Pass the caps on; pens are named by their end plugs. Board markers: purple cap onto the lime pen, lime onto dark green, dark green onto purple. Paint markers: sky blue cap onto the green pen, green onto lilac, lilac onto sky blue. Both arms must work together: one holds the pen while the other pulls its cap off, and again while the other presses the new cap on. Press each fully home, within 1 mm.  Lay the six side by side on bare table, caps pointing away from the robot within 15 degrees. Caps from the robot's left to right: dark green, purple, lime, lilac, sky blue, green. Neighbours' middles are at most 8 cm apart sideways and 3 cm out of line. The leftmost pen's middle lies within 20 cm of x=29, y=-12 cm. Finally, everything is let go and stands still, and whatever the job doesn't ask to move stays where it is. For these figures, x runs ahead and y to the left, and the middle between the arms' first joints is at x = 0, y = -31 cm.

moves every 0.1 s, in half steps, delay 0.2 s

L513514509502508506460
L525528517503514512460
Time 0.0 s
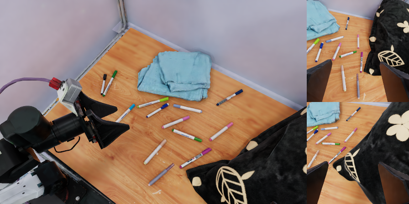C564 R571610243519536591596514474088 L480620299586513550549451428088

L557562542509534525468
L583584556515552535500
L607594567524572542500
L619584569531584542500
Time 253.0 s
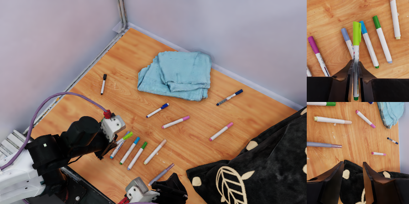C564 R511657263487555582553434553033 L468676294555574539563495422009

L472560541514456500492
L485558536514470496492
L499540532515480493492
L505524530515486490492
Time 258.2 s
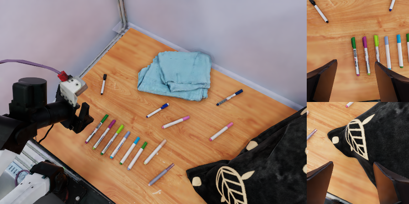C564 R555634235512557582599498487070 L446652314547570554577499436069

L506470510512508497500
R499506498 L506472510511506498500
R500504500 L505480508509504499500
L503490505
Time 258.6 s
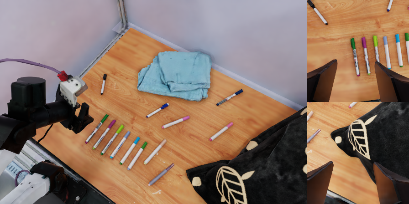C564 R554633235510557582599500488070 L447650314549568554575499434069

L502496503
L502498503
L502498503
hold
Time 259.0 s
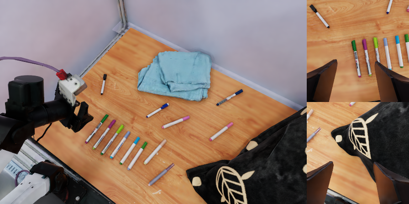C564 R554634235509558581599501488070 L447648315549567555574501433069

hold
hold
hold
hold
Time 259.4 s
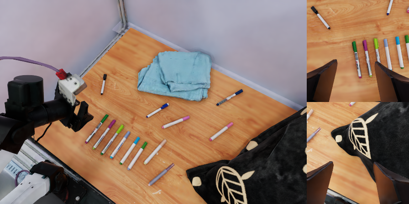C564 R554634235509558581599501488070 L447648315550566556574501433069

hold
L499504498
L499504498
L499504498
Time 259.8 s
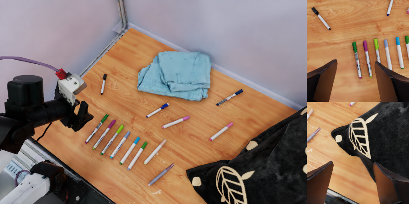C564 R554634235509558581599501488070 L447648315550566556574502433069

L499504498
L499504498
L499504498
L499504498
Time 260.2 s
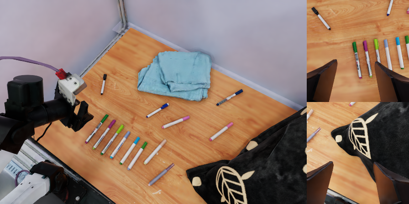C564 R554634235509558581599501488070 L447648315550566556574502433069

L499504498
L499504498
L499504498
L499504498
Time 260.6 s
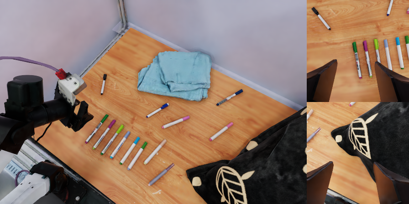C564 R554634235509558581599501488070 L447648315550566556574502433069

done
